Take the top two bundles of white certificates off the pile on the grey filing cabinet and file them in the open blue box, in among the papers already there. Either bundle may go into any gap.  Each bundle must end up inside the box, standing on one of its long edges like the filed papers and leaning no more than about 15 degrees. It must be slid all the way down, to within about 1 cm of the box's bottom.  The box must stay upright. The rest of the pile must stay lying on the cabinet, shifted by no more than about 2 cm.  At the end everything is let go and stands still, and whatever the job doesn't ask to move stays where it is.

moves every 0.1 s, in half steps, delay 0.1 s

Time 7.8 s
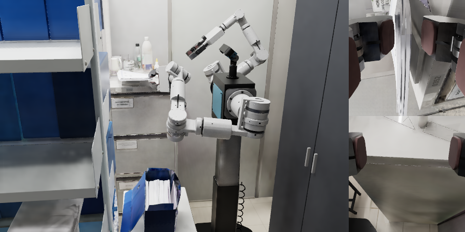C520 R527595830423563491489500599101e654595828 L463624772452521585502597477041e503629603

L495502503
L498500504
L499500506
L499502506
L498502504e501482497
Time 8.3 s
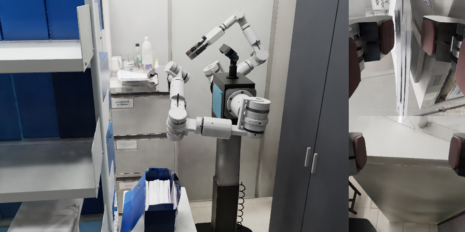C520 R527595830423563491489500599101e654595828 L461624773452521585503597477041e503628604

L498502504e501478494
L497500502
L498500504
L499502506
L498502504
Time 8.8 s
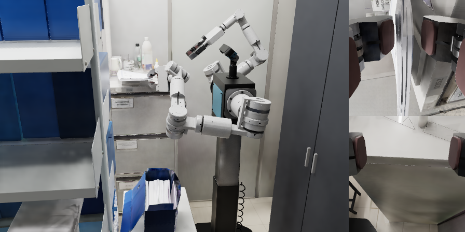C520 R527595830423563491489500599101e654595828 L461624774452521585502597477041e504625604

L498500504
L498502504e502484499
L498502504e501482497
L498502504
L498502501500500500477
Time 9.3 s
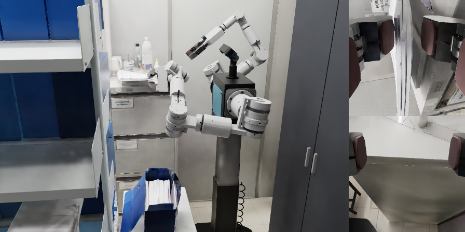C520 R527595830423563491489500599101e654595828 L461625776452521585502597477041e504623604

L500500500500500500477
hold
hold
hold
hold
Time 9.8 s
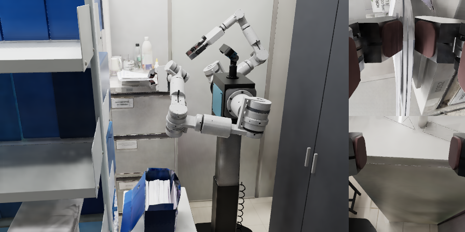C520 R527595830423563491489500599101e654595828 L461624776452521585502597477016e504623604

hold
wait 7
L500498488
L502496477501500502500
L502496473502502503500
L504496472
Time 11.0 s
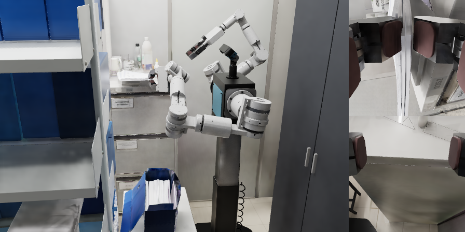C520 R527595830423563491489500599101e654595828 L461624773452521586501597477016e504624601

L500498477503500501500
L502498480503502501500
L503498475503504501500
L500496469
L501498471501504502500
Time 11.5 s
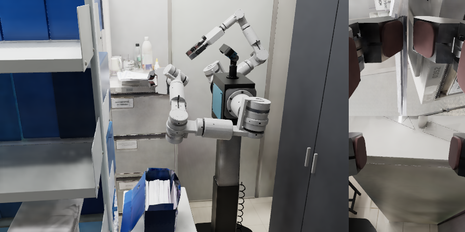C520 R527595830423563491489500599101e654595828 L461624766454518587500598479016e504627593

L502498480
L498498478502506499500
L501498476502510499500
L496500472502508499500
L498498475502508499500
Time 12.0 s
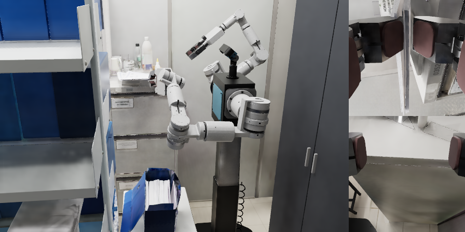C520 R527595830423563491489500599101e654595828 L463622760460517590498598481016e506630584

L498498478502506499500
L497500488
L498500489499506498500
L500498486499510498500
L497500483501510497500
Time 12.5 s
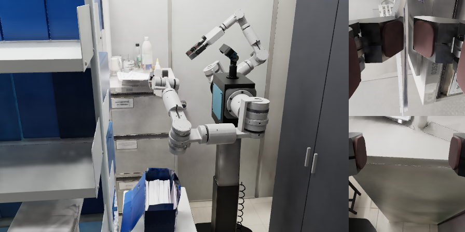C520 R527595830423563491489500599101e654595828 L463623756467517593496598480016e507634579

L500500486502510499500
L500498488502508499500
L499500491
L499500491501506497500
L499500491501510497500
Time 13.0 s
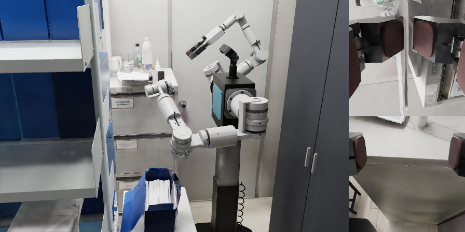C520 R527595830423563491489500599101e654595828 L463622752475517595496598482016e508642578

L500500493501508497500
L501498494502506499500
L500498493500506500500
L499500494499506498500
L500498496502506499500
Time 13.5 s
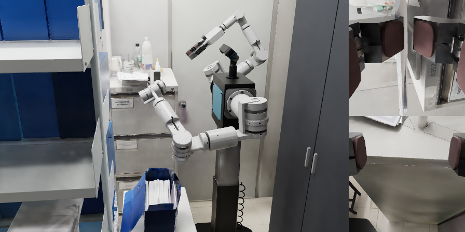C520 R527595830423563491489500599101e654595828 L462622750480517597495598482016e508647579

hold
L501500497499506498500
L501500494499508498500
L500496496502506499500
L500498496500506500500
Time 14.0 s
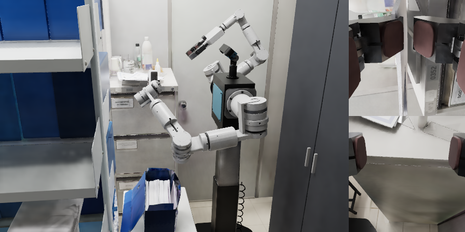C520 R527595830423563491489500599101e654595828 L463622749487517598495598482016e508649582

L500500496499506498500
L500500496501506497500
L500498496502506499500
L500498496500506500500
hold
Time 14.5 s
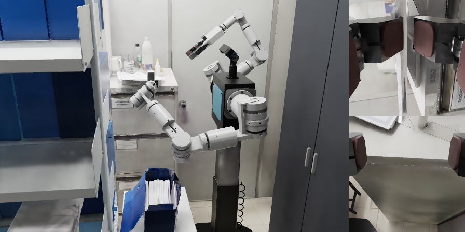C520 R527595830423563491489500599101e654595828 L463622747492517598495598482016e508651584

L500500500500502500526
L500502500500500500526
L498502501500500500507
hold
hold
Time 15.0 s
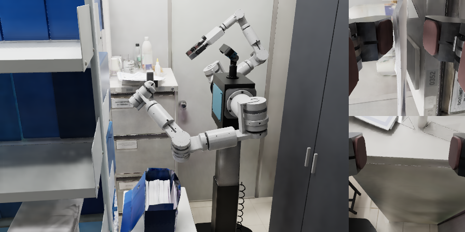C520 R527595830423563491489500599101e654595828 L463622747493517598496598482041e508651585

hold
hold
hold
hold
hold
